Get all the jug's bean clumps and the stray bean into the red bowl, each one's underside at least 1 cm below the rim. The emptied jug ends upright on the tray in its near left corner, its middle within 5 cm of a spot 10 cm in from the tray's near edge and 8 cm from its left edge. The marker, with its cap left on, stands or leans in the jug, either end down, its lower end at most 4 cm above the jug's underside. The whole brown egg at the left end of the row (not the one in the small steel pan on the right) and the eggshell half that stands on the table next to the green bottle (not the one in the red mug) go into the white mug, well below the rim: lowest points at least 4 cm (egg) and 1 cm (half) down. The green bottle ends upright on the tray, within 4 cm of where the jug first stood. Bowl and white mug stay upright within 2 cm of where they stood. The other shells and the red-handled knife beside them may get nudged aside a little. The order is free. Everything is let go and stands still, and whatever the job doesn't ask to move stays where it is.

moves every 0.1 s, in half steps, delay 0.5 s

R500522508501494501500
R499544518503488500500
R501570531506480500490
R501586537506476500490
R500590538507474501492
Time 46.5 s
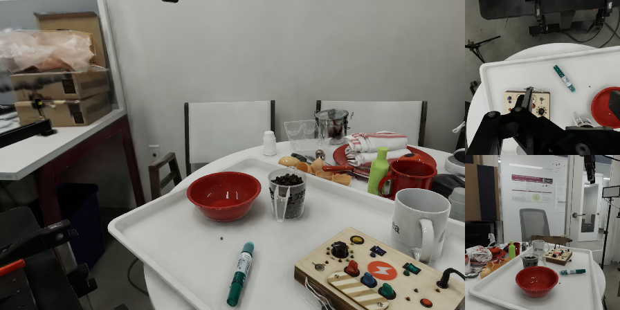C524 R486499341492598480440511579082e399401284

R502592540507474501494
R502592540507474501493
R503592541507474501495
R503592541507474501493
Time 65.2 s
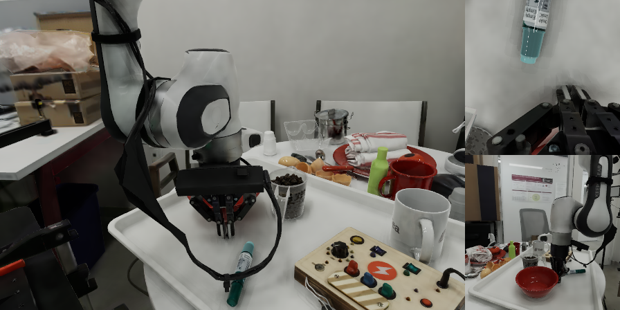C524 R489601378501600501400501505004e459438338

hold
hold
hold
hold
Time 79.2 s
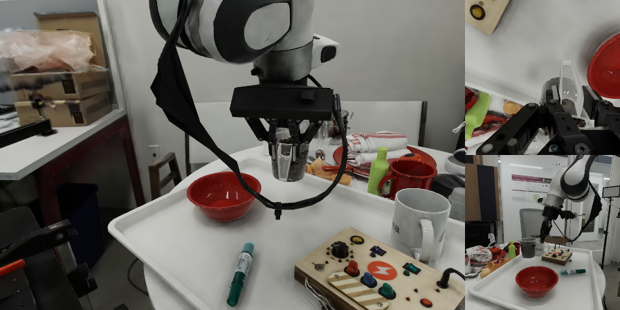C524 R516559383504597525402498522026e459420306

R478468482463456493490
R481474491463458490490
R483478495461462489490
R483484501460466487490
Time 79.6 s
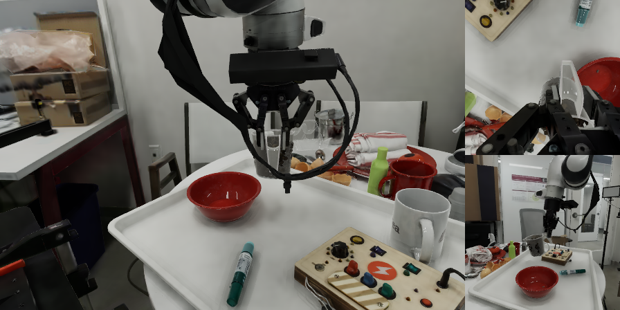C524 R510555377500600508400499501026e453415306

R482490505460468485490
R483496512460470485490
R484504518460472485490
R485508525458476486490
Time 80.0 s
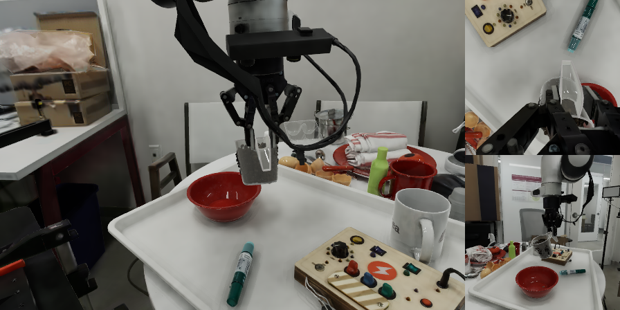C524 R506554375502599489402500483026e450414310

R487512529458478486490
R489514533460480485490
R490514537460482485490
R490514540461484483490
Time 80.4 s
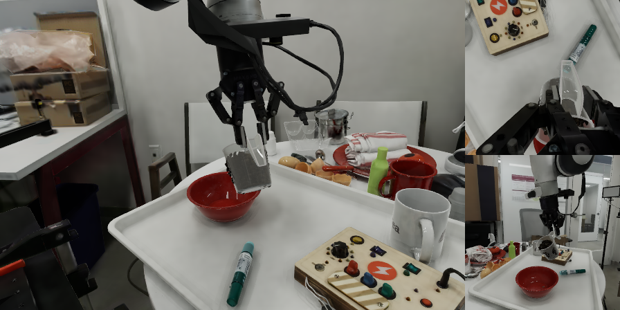C524 R502553374514593465406501466026e448416317

R490514546461488483490
R492514547461490483490
R491514548464492483490
R491516548464494483490
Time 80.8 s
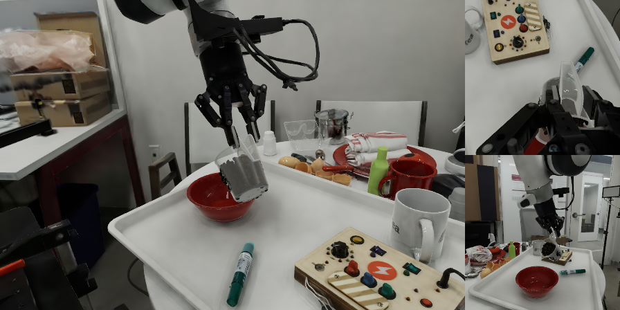C524 R500553376525582448409501458026e449421326

R489516547465496484490
R488516546465498484490
R486518544467500486490
R486518544467500486490
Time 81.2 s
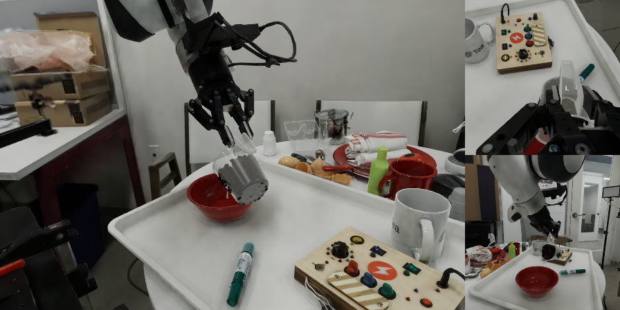C524 R497553382537564433412501452026e449431340

R485518543468500487490
R485518543468500487490
R483520542467502489490
R485520540468502490490
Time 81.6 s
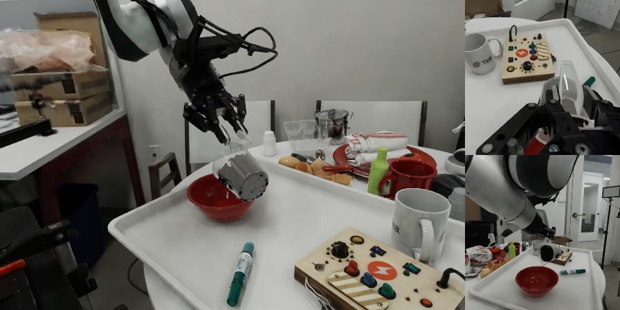C524 R495554386544546423413502451026e446443352

R487520537471502493490
R490520534474502498490
R491518530477502501490
R494518527479502502490
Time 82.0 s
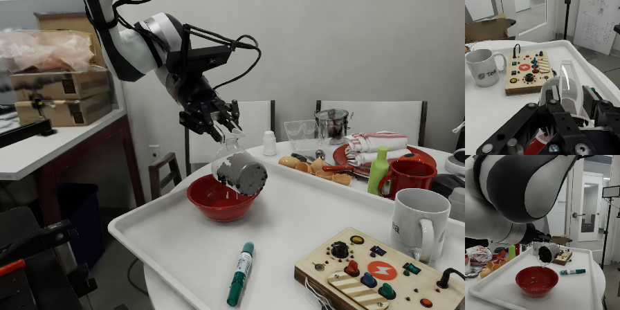C524 R493554391548528417413504450026e441456361

R494516524479502502490
R494518524482502502490
R496520519486502506490
R498520511492502509490
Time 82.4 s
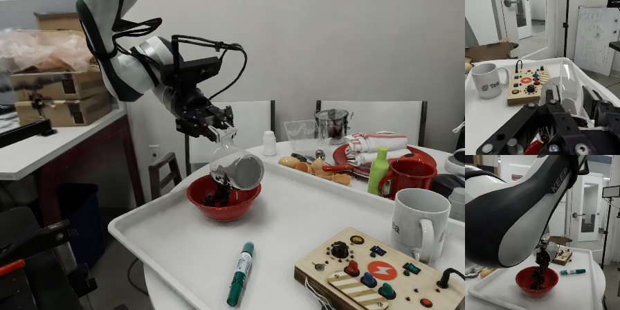C524 R491555395550513414413505450026e435470367

R502520507495504512490
R504516504496504513490
R506514503496502513490
R504514501496502513490
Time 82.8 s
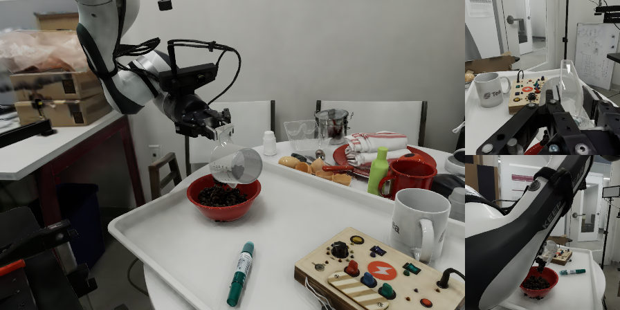C524 R490554397550505414414505450026e432478369

R501514499498502511490
R501512499498502509490
R500508497
R500504497
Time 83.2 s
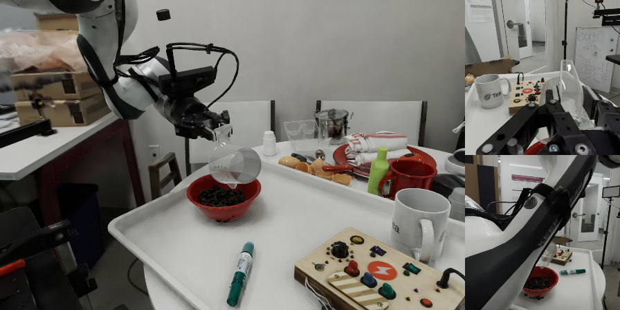C524 R490555398550504413413504450026e431482369

hold
hold
hold
hold
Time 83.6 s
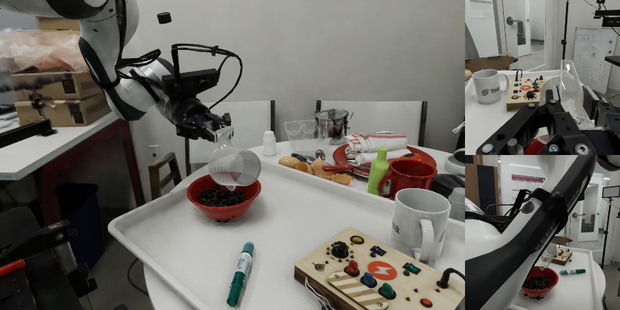C524 R490557399549504413413500451026e431484369

hold
hold
hold
hold
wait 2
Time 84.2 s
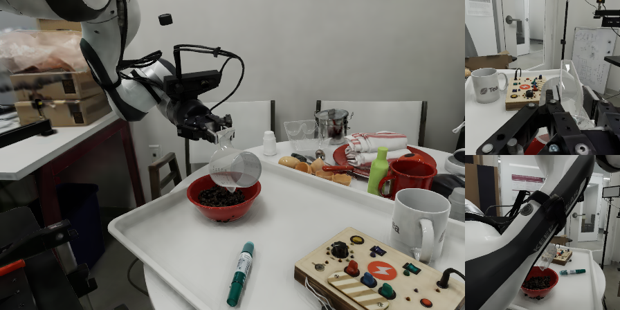C524 R490557398549505413413499451026e431484369

R498496496510500504490
R497492492517498508490
R495486485532498516490
R493482478542496522490
R487476467549498526490
R483470457551498528490
R477472449551496528490
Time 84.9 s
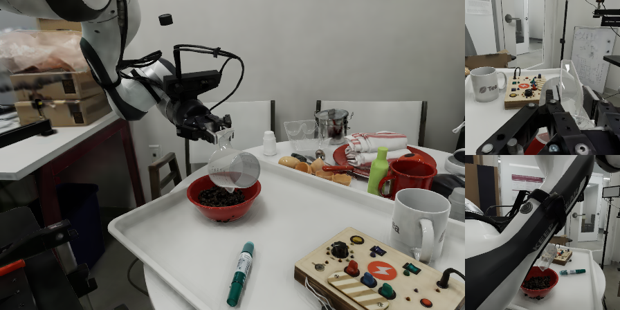C524 R490557398548507413413499451026e433480369

R472476442551496528490
R468484438551494528490
R465488435551496528490
R462490435551496528490
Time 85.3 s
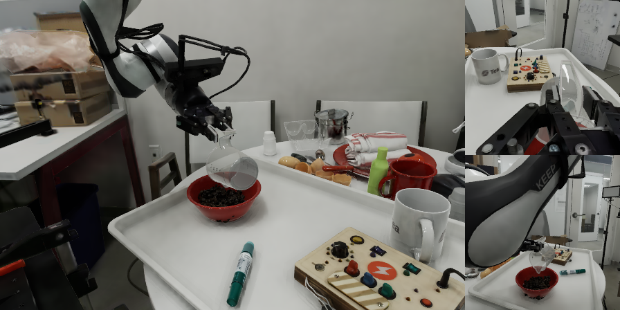C524 R490556399547531417413498451026e439463364

R459490438551496528490
R457492441549496529490
R455492442549494529490
R455494445548494531490
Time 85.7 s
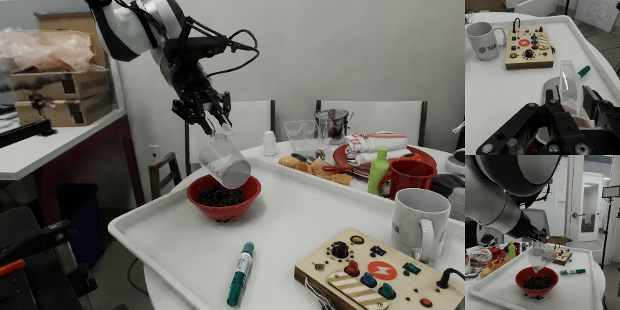C524 R488553396542557429415498448026e445441351

R454496447548492531490
R454498449547492532490
R453498454547492532490
R453500457548492531490
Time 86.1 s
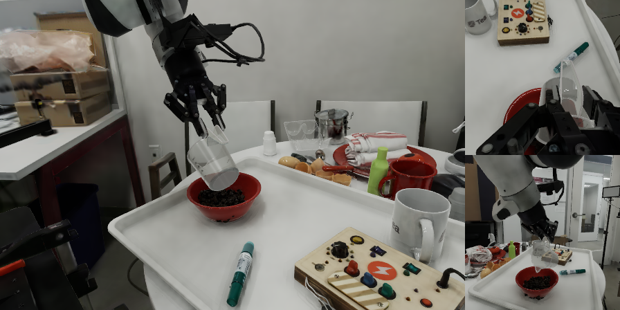C524 R484553391531580450416499446026e445423334

R453502459546492529490
R455506461546492529490
R455508464548492528490
R456512468548494528490
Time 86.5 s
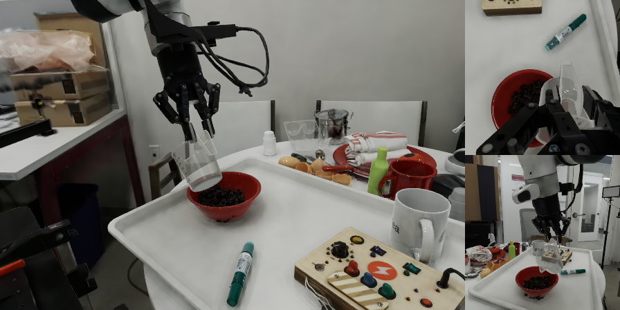C524 R478555386517594471418498443026e441414321

R459518470546494526490
R464534472545494525490
R468550473546494524490
R479574481538496518490
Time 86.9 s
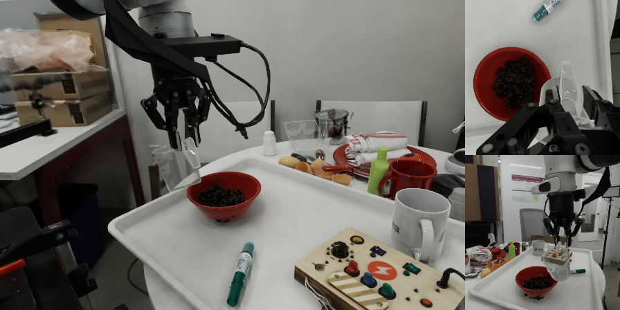C524 R470557383499600494420496440026e439409313

R488588492529498516490
R493592505522500512490
R496572510516500509490
R500564511510500504490
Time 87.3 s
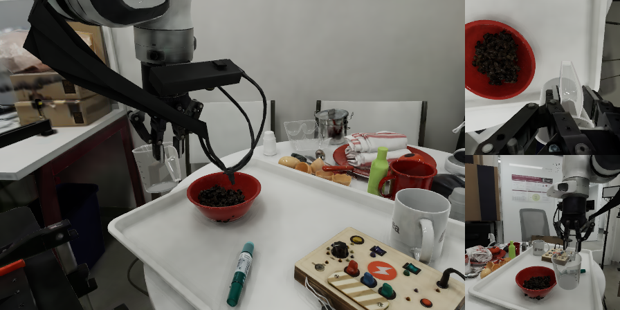C524 R464561380486598513422497437026e442410308

R508554512507498501490
R510550510506498497490
R512544508
R512540505
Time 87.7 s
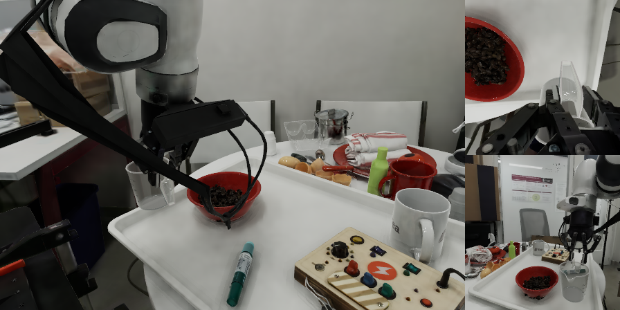C524 R461573377478594524423498437026e456417305

R510536504
R511534502
R513532501
R513532501
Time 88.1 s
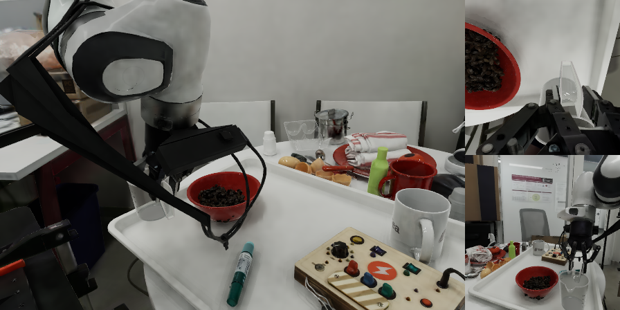C524 R461578378476594526423498437026e463423306

R511528500
R511524500
R511518500
R513514498
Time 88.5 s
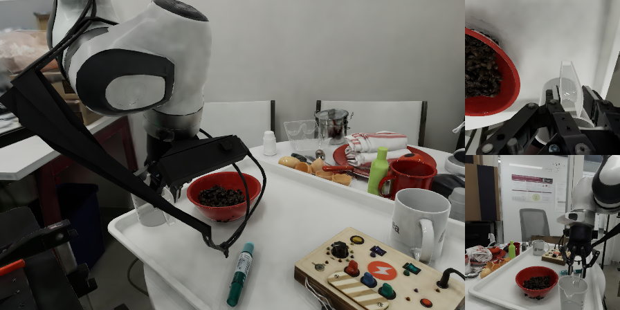C524 R461582379476593526423498437026e466426308

R513512498
R511512497500498494524
R508510497501498496524
R504506498500500497524
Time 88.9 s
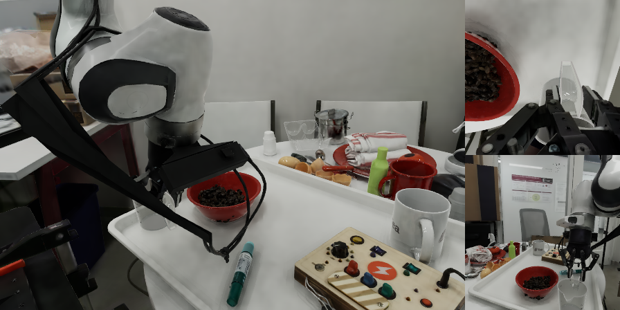C524 R461584379476593526423498437026e467428309

R503504500501500499516
R501502499500500500507
hold
hold
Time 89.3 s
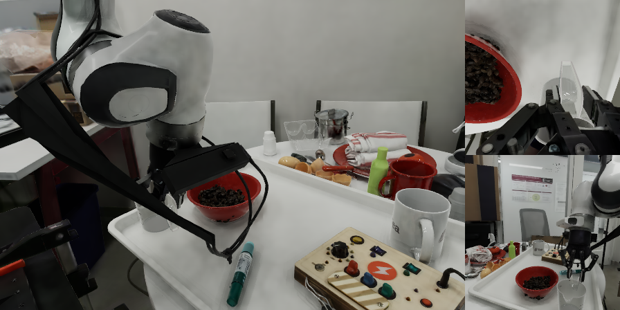C524 R462585379478594526423499436038e467428309

hold
hold
hold
hold
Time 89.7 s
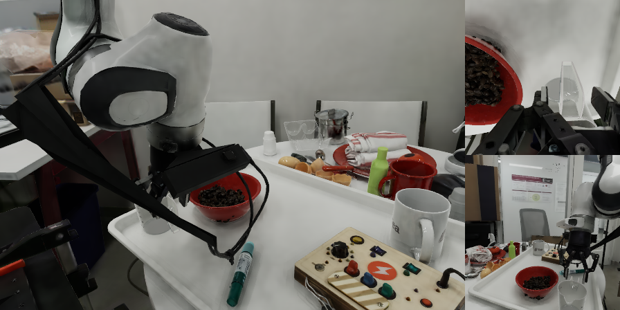C524 R463585379478594527423500436050e467428308

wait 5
R504476493
R508454488500502500500
R513432482496514499500
R517418472491524498500
R528432449486536498500
R536452432480546498500
R545474416480550498500
R552488412480552498500
R540492431484540499500
R544498432486542498500
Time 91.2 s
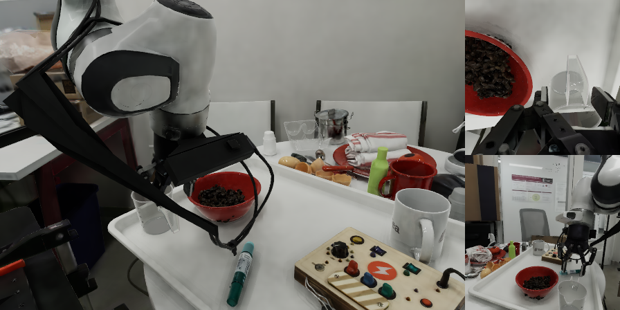C524 R467577378481594529417500445050e464423305

R547502432486544498500
R539500443487538496500
R544500443488540495500
R549502441487544493500
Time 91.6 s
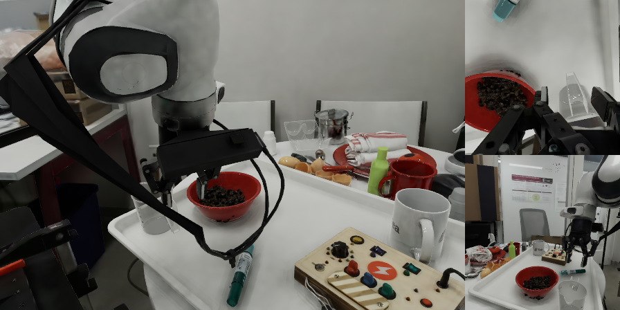C524 R474576367487596525407497463050e459419303

R541498453490538493500
R546502450488542495500
R552506450488546495500
R544502461491538495500
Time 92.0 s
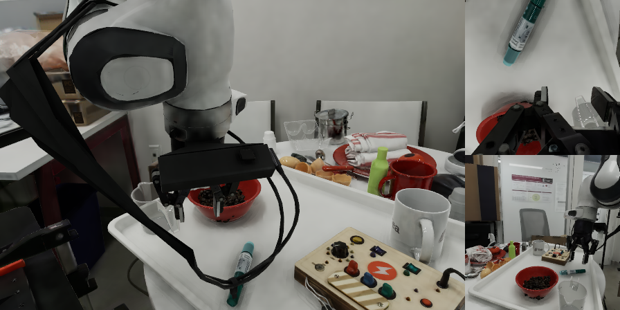C524 R481579358491597521402495480050e459419304

R541510464491538495500
R536518470491540495500
R527518479493534496500
R517530494494528497500
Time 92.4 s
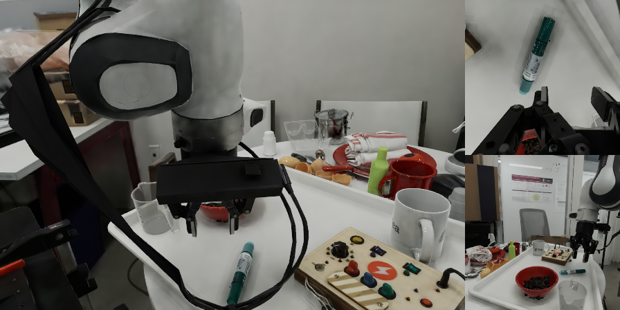C524 R487581351495598517400496496050e459419305

R510534504496522499500
R507538507497520497500
R506536505497518497500
R506532505497518497500
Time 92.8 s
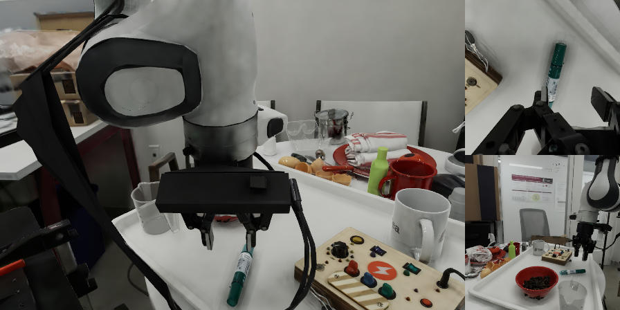C524 R493583344499599513401498511050e459420308

R504528504497516497500
R506520505500514497500
R504512504500512497500
R504506501500510497500
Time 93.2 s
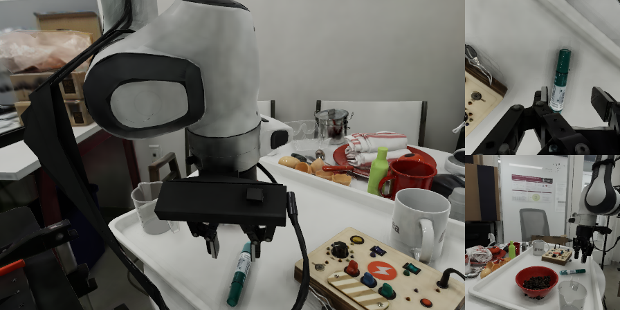C524 R493587345500599511402498518050e461423312

R504502501500510497500
R504500501500510497500
R504506501500510497500
R502514504499508499500
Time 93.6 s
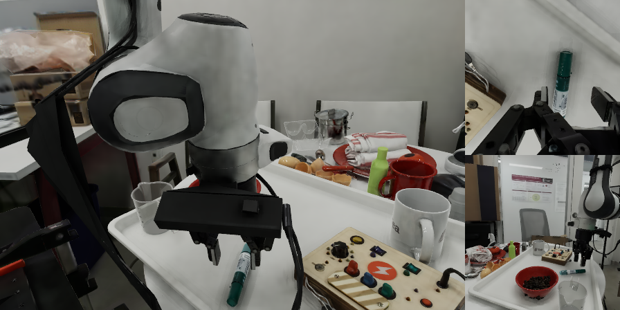C524 R493590345501599510402499521050e463426314

R500518506
R500516503
R501510501
R503506500
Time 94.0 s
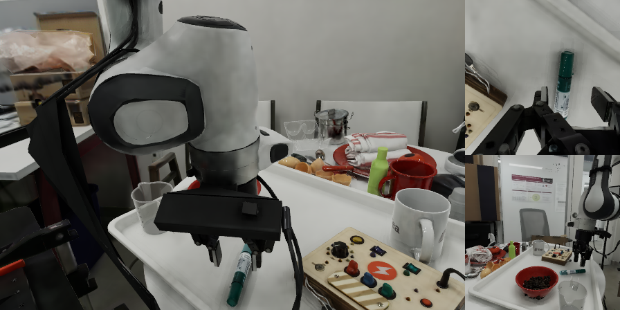C524 R494591345502599510403499523050e464427315

hold
hold
hold
hold
